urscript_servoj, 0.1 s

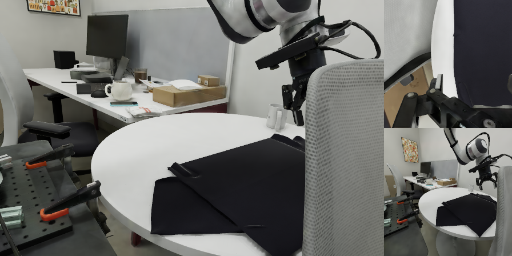R joints -13 34 -7 -97 -29 136 5, 640 -300 185, -2 -41 -91, 5 91 -42, 86. Camera 81 -541 345, 60 73 -33, 79 -61 6
servoj([-0.2256, 0.5995, -0.1302, -1.6983, -0.4979, 2.3720, 0.0852])
rq_move(6)

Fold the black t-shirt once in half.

servoj([-0.3522, 0.4076, 0.0038, -1.7467, -0.2326, 2.2183, -0.1961])
rq_move(0)
